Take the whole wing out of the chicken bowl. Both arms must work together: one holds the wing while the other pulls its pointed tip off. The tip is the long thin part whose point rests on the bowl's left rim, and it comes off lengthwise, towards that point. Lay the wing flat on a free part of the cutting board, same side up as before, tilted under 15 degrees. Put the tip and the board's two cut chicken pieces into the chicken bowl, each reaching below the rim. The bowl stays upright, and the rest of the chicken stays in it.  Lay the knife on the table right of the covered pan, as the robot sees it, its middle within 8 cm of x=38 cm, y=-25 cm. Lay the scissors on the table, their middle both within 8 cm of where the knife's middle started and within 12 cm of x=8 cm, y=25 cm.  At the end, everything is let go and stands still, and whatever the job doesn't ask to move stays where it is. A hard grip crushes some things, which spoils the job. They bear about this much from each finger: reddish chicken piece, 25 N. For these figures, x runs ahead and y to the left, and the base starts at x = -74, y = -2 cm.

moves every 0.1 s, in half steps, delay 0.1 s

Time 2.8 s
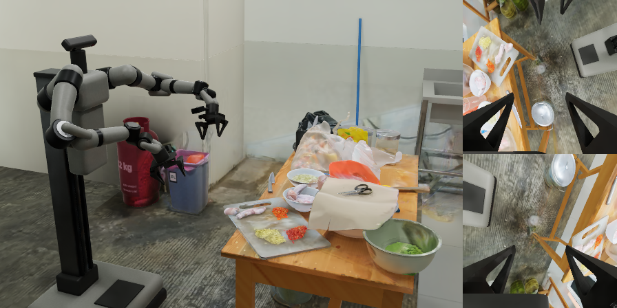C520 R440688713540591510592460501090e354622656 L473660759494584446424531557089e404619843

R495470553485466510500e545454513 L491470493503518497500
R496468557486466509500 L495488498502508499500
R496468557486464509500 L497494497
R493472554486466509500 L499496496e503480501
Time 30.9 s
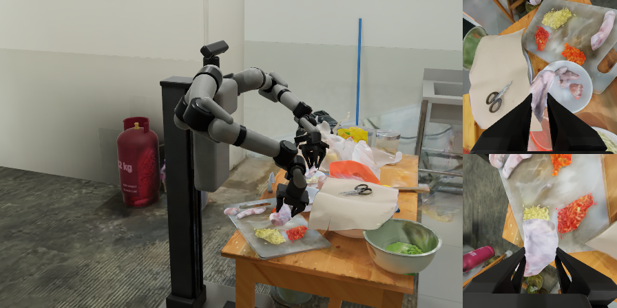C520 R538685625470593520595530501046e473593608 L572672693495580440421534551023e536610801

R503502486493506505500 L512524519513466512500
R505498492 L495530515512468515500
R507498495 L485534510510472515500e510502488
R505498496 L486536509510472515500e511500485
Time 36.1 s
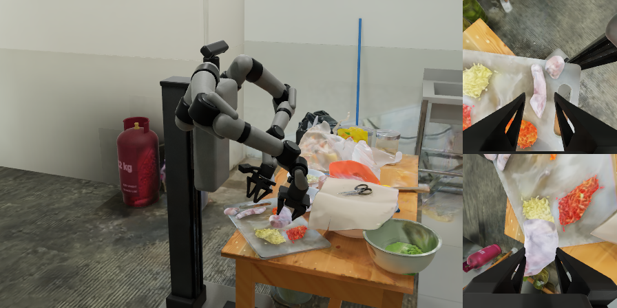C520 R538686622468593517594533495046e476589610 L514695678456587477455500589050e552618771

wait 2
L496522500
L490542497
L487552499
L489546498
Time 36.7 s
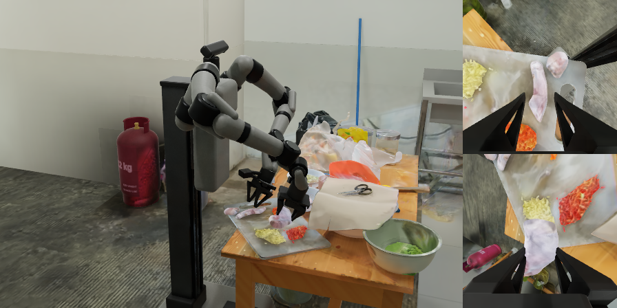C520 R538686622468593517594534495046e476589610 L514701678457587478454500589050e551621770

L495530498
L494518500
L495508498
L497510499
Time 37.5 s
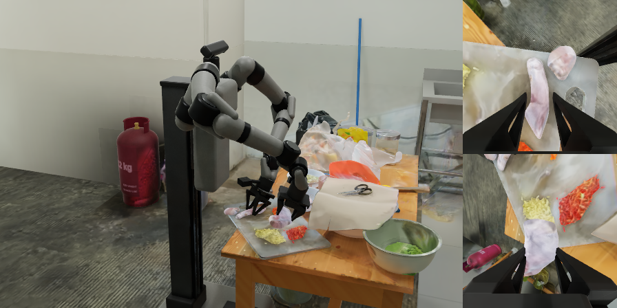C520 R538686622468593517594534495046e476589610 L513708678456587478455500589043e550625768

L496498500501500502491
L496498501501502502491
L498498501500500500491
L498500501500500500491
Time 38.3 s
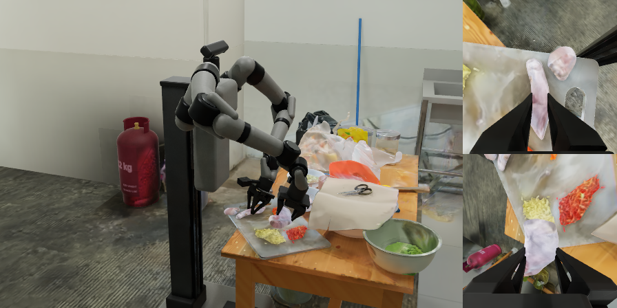C520 R538686622468593517594534495046e476589610 L513708678456587478455500589023e551625768

L500500500500500500495
L500480500500500500495
L500462500500500500505
L509442501
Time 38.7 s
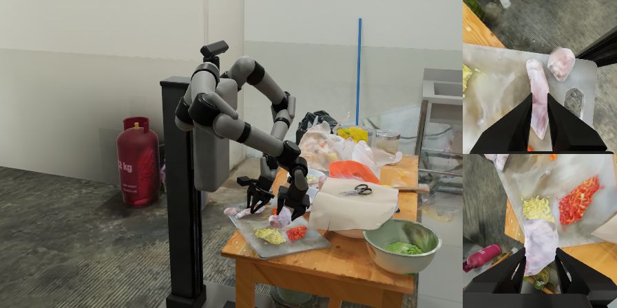C520 R538686622468593517594534495046e476589610 L512706678456587477455500589023e551624768

L519434506
L525438503
L521448505
L510474505
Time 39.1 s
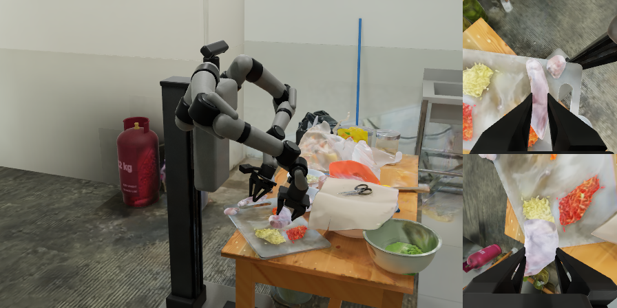C520 R538686622468593517594534495046e476589610 L515694678456587477455500589023e552618771

L507490502
hold
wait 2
L521492509500490500500
L542488516500480500500
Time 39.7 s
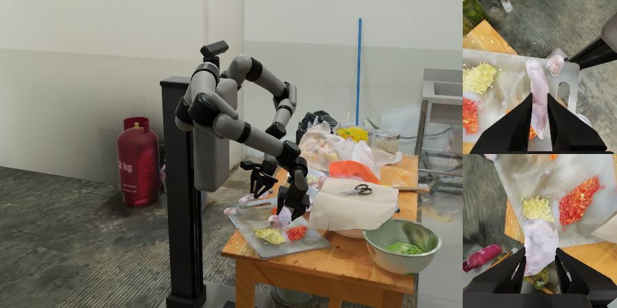C520 R538686622468593517594534495046e476589610 L516691678456587477454500589023e552615772

L564484523500472500500
L569482523500468500500
L551486517499476498500
R491502523496494495500 L549490517499476498500
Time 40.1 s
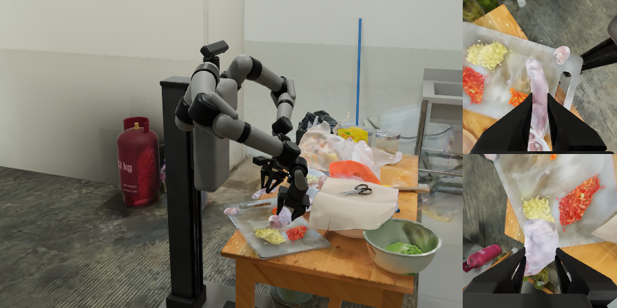C520 R538686622468593517594534495046e476589610 L527688682460587470439499580023e549610779

R482504543494488490500 L558486518497472499500e488466526
R484502542495488491500 L554490518499476498500e492466518
R486502537491490488500 L552498519501480497500
R480504544488486485500 L553500516499476498500
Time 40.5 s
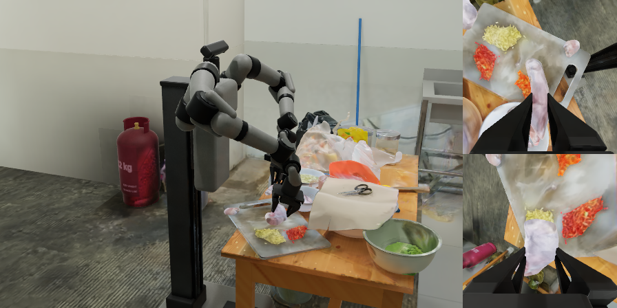C520 R535687630472595513596528501046e474588610 L537686686465587464427499569023e547605784

R471504565492482486500 L560500518499474498500
R479504562492484484500 L557506521500474500500
R481502557489484483500 L558510523500472500500
R480502559489482483500 L558512523501474497500
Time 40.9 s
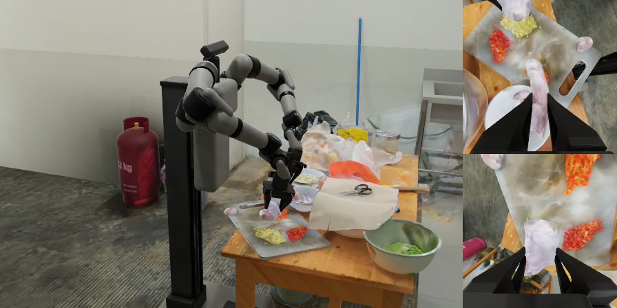C520 R530689642481598504598519510046e472586611 L547685689472586458417500556023e546603787

R479504562492482484500 L556514524502474499500
R483502567491482482500 L555514522500474500500
R482502565491482482500 L555516522500474500500
R483504568494482483500 L539524517500482500500
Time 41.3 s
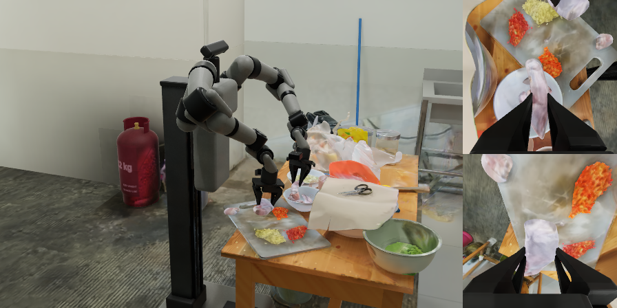C520 R524690654491600496597510521046e474587612 L558687692479586454409500541023e544603789

R485508568493482481500 L526530512502488499500
R484508566494482483500 L515532507500492500500
R485530555496486489500e564534516 L511534500
R494552541496490491500e567552517 L506542498
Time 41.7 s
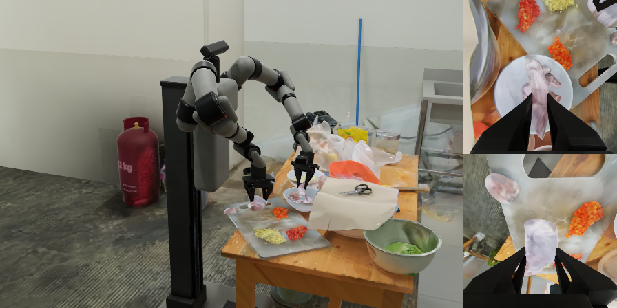C520 R520693666503600490595501532046e481591613 L563693695482587454406499534023e544606789

R497542525498494494500 L501532497
R497538514 L499514496499500498519
R507542502 L503502497499500498519
R504540500 L503500497499500496512
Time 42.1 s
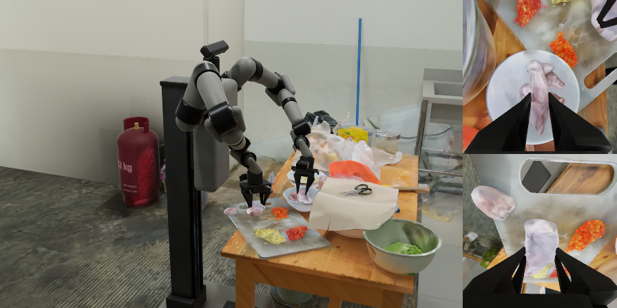C520 R519702670506599489594499535046e489598615 L563697695482587453406499533034e545609789

R504524505
R506514504 L509478512499500498505
R508512499 L509454524500500500505
R507504502499500498518 L514432525506508493509
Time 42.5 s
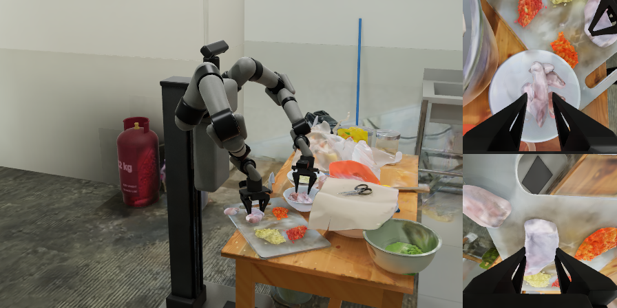C520 R518707670505599489594499535046e491603616 L564695696483587453406500533044e544607789

R507500502499500498518 L515422516512516487507
R507498502499500498512 L512436508512514487500
R506498500 L512438508514514486507
R506498500 L511438513518518487506
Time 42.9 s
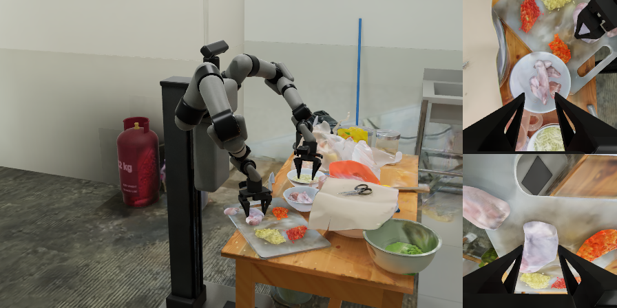C520 R518708670505599489593499536062e491603616 L566682699486591460409504540052e543597791

R504500500 L514440503512516487500
R504478500 L528444494513518484507
R502458499 L533448492520522484507
R502444499508498503506 L550454474520524480510
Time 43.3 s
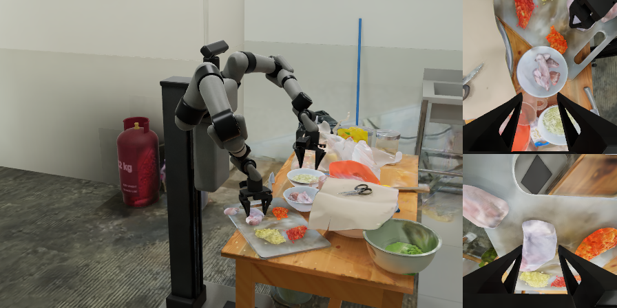C520 R519706670506599489593498536062e490602616 L570671700490596472415506552061e543590789

R497444497515496507506 L563470468520522480507e533484445
R497462493510500505500 L542486475512514487500
R481476501512500508500 L540490470511514489506
R461480517522494513500 L550498468515516488506
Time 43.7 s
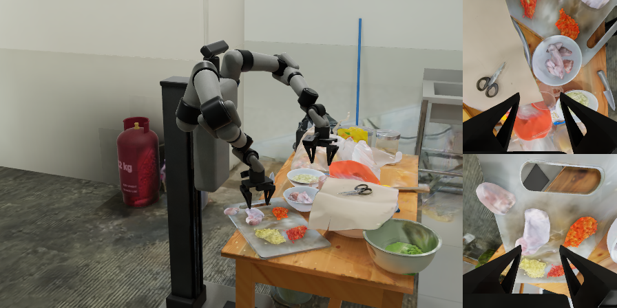C520 R520697670504600496593498538068e483593614 L580666695499599484423509563070e548588780

R464478514521494511500 L549498466514516486500
R461488510519496510508 L548494463515518488507
R450496521523496510508 L554498462517520487507
R451498523521496511500 L549496466513516489500
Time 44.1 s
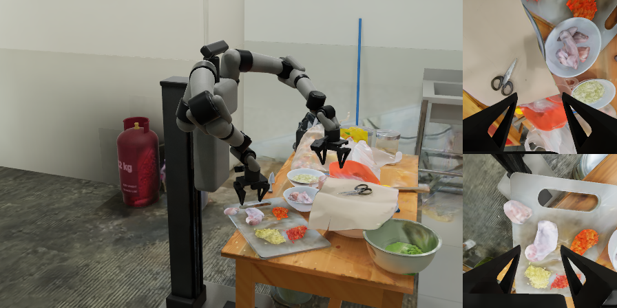C520 R512695673496599510591499542073e475588612 L591666690507600495431509572079e553589771

R444500521520496514500 L548496463513516489507
R443500524522494513500 L559498463514516486506
R442502522522496513500 L557498463512516487500
R457504512516500509506 L545504466510514492500
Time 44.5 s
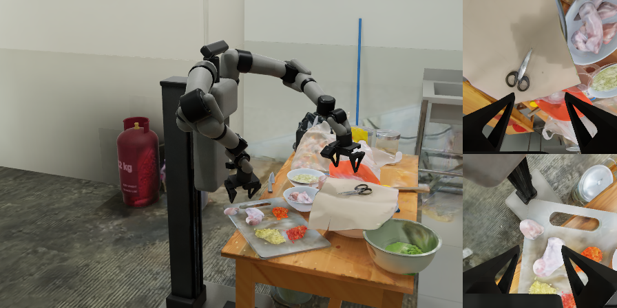C520 R503694677488596524588499547075e469587612 L603667683516599503440507580086e556591760

R469502510511500506506 L541510474507508495500
R472502511509500507500 L536514478505506496500
R476500511508500505500 L524518484506504498500
R481500507506500504500 L512512491
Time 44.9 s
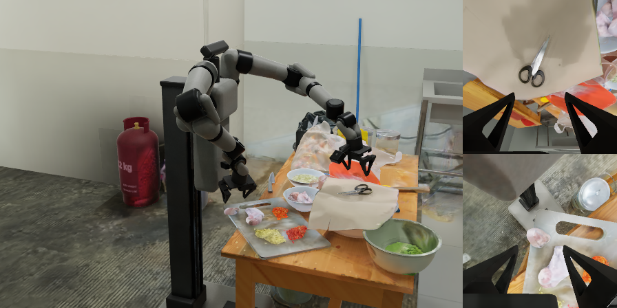C520 R498695679484594531588499548080e466587612 L611668679521598506445506583086e558593752

R489500504 L510508492
R493500503 L513510495
R493500503 L512514498
R493498503 L509514496
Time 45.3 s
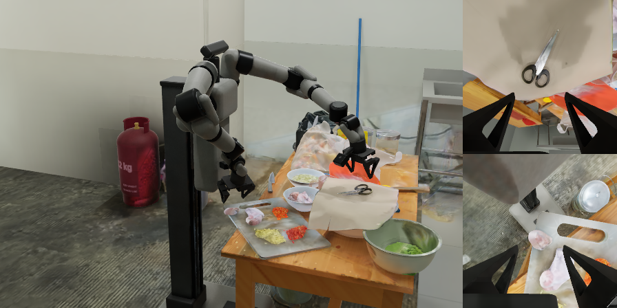C520 R497695679484593531588499548080e466587612 L614670677521598507445506583086e558595749

R493500503 L510510494
R494500502 L510510494
L510510494
L505508496
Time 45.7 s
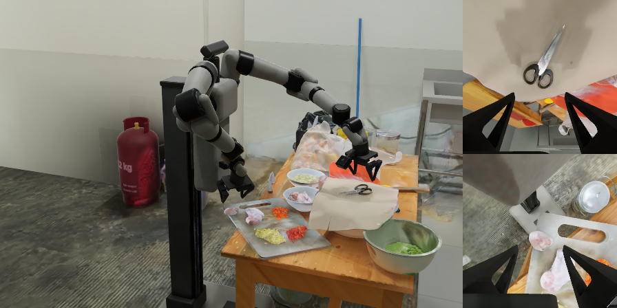C520 R496695680483593532588499548080e466587612 L616672676521598508445505583086e559597747

L501504497
hold
hold
hold
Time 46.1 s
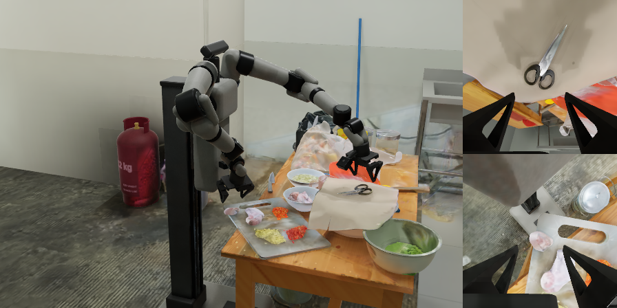C520 R496695680483593532588500548080e466587612 L617672676521598508445505583086e559597746

hold
R503522503500494500500
R505544507500488500500
R505552509500488500500
R513546506501494497500
R511534502
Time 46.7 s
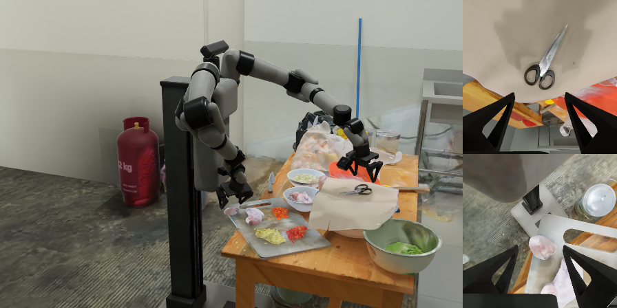C520 R495703681479592532586501552080e472593611 L617673676520598507445505584086e559598746

R509522501
R511512502
R514512497e497516497
R514506497498498494495e495512498
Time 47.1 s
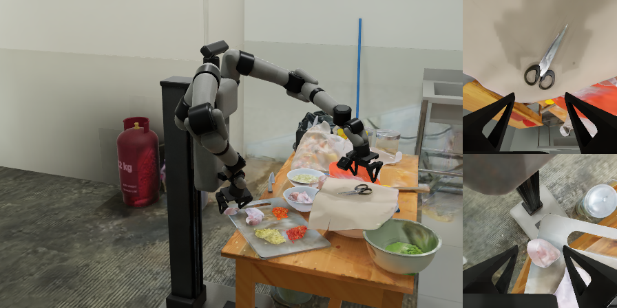C520 R495707681479592533585501552080e474597611 L617673676520598507445505584086e559598746

R506502498497500499495
R505500496497500499491
R504498499497498499491
R506498498499498498491
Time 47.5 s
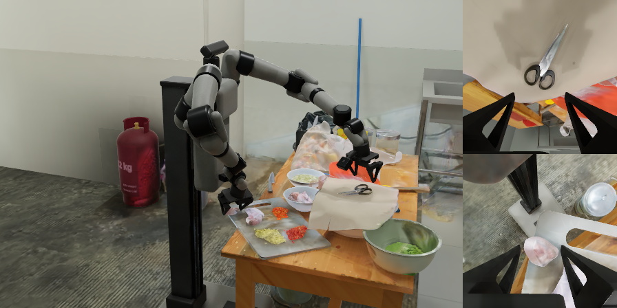C520 R496708681480592533586500552070e474598611 L617673676520598507445505584086e559598746

R506498500499498498491
R504498499499500498491
R504498499499500498491
R504498499499500498491
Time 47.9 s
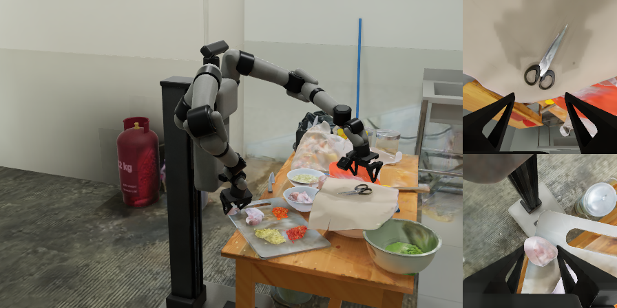C520 R496708681480593532585500552055e474598611 L617673676520598507445505584086e559598746

R502500499500500500491
R503500501500500500491
R501500502500500500491
R502500499500500500495
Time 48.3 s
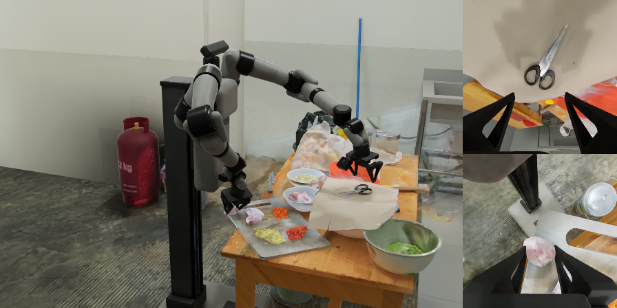C520 R496708681480593532585500552047e474598610 L617673676520598507445505584086e559598746

R502500499500500500495
R502480499500500500495
R502462499500500500506
R509442501
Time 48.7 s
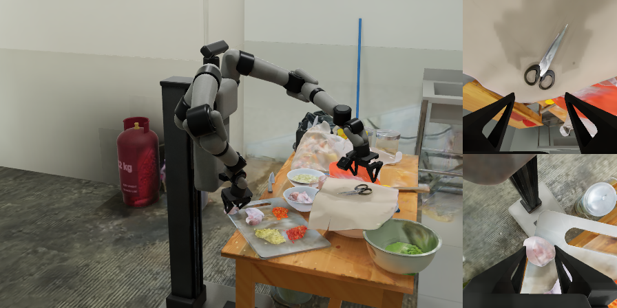C520 R497706680481593532585500552047e473597611 L617673676520598507445505584086e559598746

R511434500
R511438502
R513448499
R509472501
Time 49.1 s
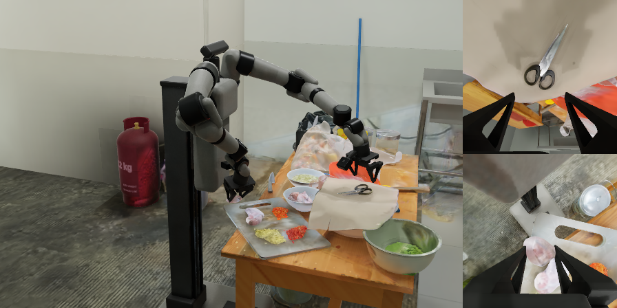C520 R499695681481593531585500552047e468589611 L617673676520598507445505584086e559598746

R503488501
R496498501
R496498501
R497498503
R497498503
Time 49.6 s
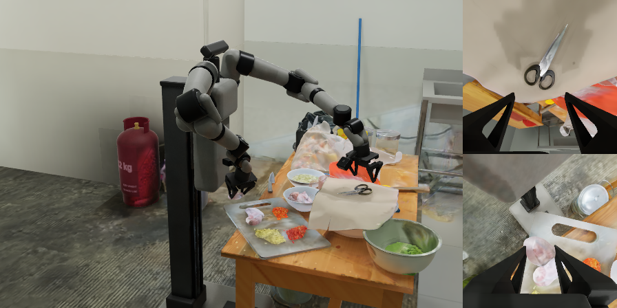C520 R500692680481593531585499552047e467587612 L617673676520598507445505584086e559598746

hold
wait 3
R527494505496496495500
R553490510492494490500
R574486514488492485500
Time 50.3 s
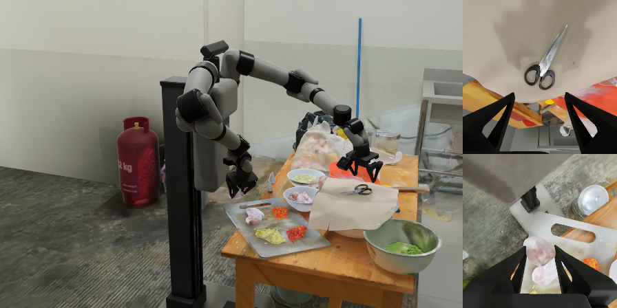C520 R503691681482594530585499553047e468587612 L617673676520598507445505584086e559598746

R572484515488490485500
R570484516489490487500
R570486514489492487500e561494515
R571488513488492485500e563492519
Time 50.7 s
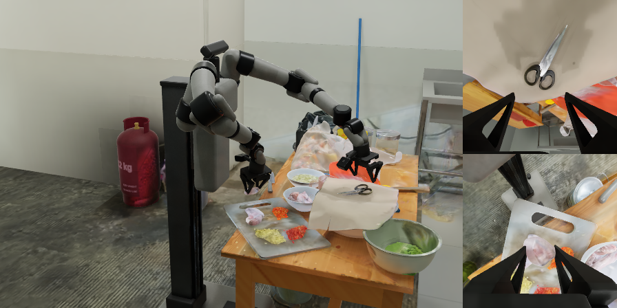C520 R517688684489597522581496559047e478589613 L617673676520598507445505584086e559598746

R578488507487492483500
R577490511488492485500
R576494507486492486500
R575496510486492486500
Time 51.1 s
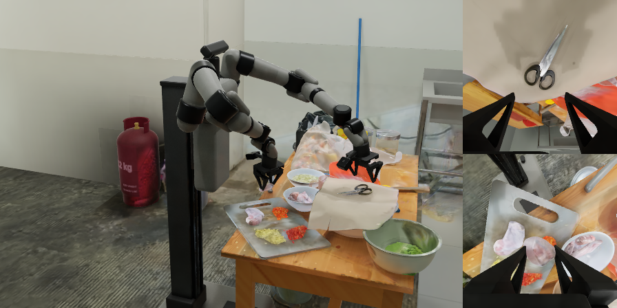C520 R531686686497599514577494563047e489589616 L617673676520598507445505584086e559598746

R577498511487492483500
R581502510487492483500
R576504509486492486500
R579506510487492483500
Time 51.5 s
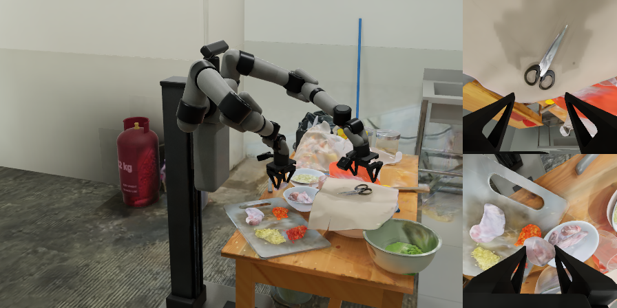C520 R545686688505600506573493568047e499591621 L617673676520598507445505584086e559598746

R579508515487492483500
R578508513488492485500
R577508516488492485500
R576508514488492485500
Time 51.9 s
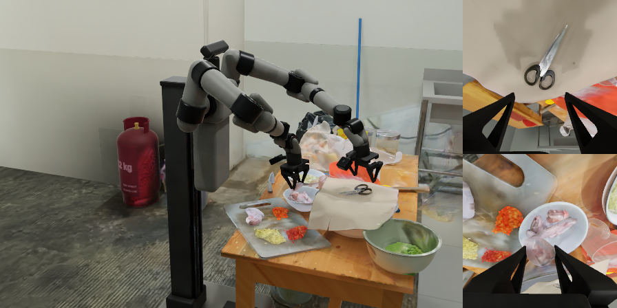C520 R560687690514599497569492572047e508594627 L617673676520598507445505584086e559598746

R568508517489490487500
R557522515491492488500
R543536511495494491500
R521546509498496494500
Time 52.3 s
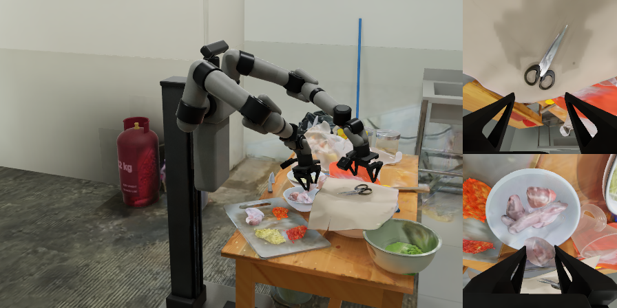C520 R573690692522597491565492576047e514597633 L617673676520598507445505584086e559598746

R507548506
R499534503499498498514
R503514501499500498514
R507500502499500498509
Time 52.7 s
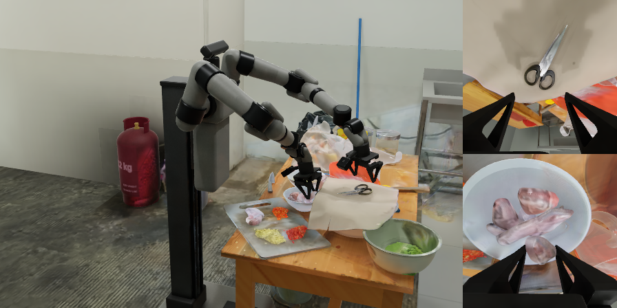C520 R573698693523597491564492577055e516602635 L617673676520598507445505584086e559598746

R506500500
R505500496
R506500498
R504500499
hold
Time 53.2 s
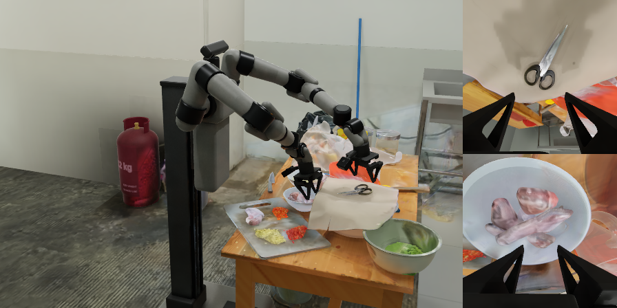C520 R574698693523597491564492577060e516602635 L617673676520598507445505584086e559598746

R493474505
R484448508
R472444517510506505500
R471458520521518511500
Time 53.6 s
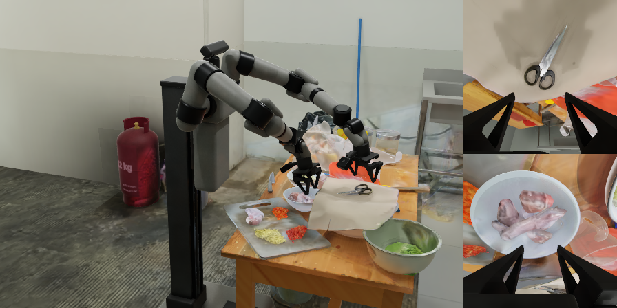C520 R572692695524597492563491577060e515599634 L617673676520598507445505584086e559598746

R469472520527524515495
R462480525530522516495
R462484530530522516495
R462488530530522516500
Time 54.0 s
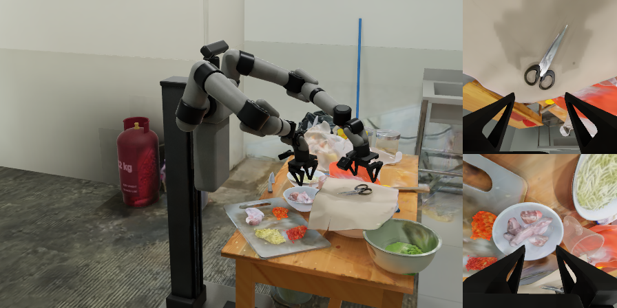C520 R566686700515599507575484565054e512600629 L617673676520598507445505584086e559598746

R461492532530522516500
R458496535530522516500
R457498540530522516500
R454500543530522516500
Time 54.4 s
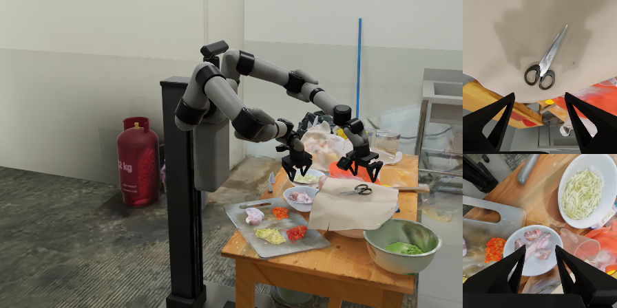C520 R559684706507597525585481549053e508605625 L617673676520598507445505584086e559598746

R454504543530522516495
R454506543532522516495
R457506540532522516495
R457508540530522516500
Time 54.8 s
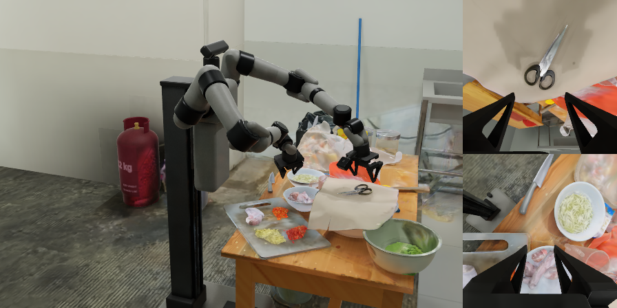C520 R551685715503590544593481532047e503615622 L617673676520598507445505584086e559598746

R459506539530522516500
R457506540530522516500
R459506539530522516500
R457506540530522516500
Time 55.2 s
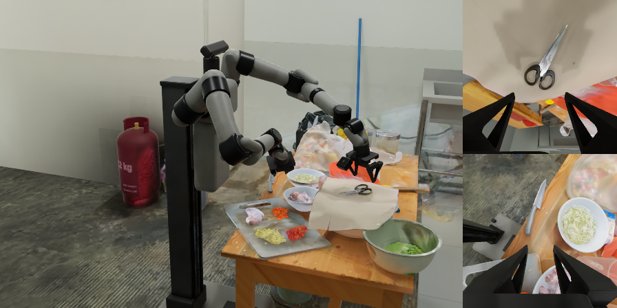C520 R544687723503580560598486514045e497626621 L617673676520598507445505584086e559598746

R460508541530522516495
R462510540530522516495
R476522533527518513500
R486528525519512510500
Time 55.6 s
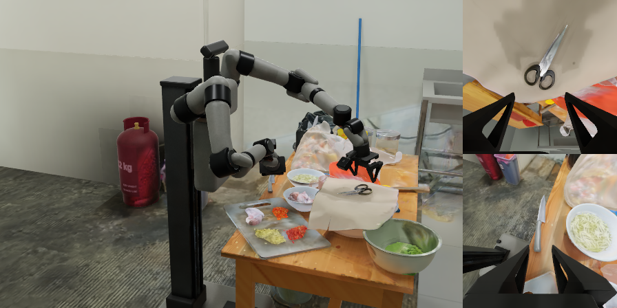C520 R536690730506567574600495497040e490636622 L617673676520598507445505584086e559598746

R494530513512508508500
R501522508508504503500
R507514506
R510512503
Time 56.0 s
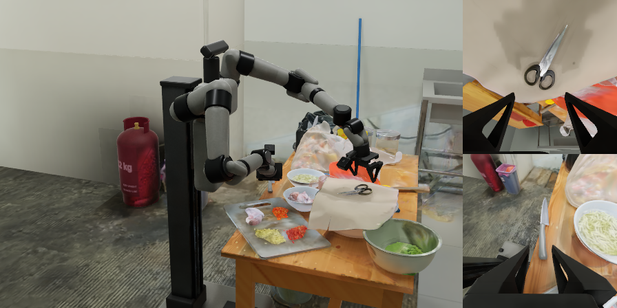C520 R535696733506562578600500493040e486642624 L617673676520598507445505584086e559598746

R508510503
R507512502
R509512501
R509510501
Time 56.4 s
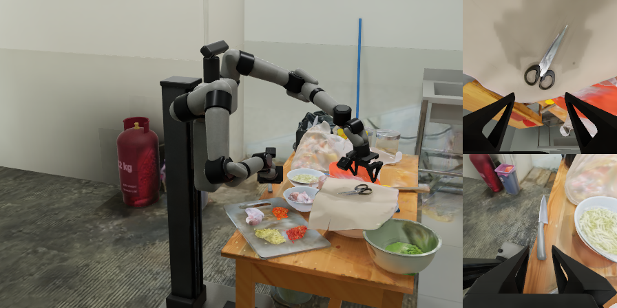C520 R536699733506562578600500492040e486643625 L617673676520598507445505584086e559598746

R505506502
hold
hold
R501496502
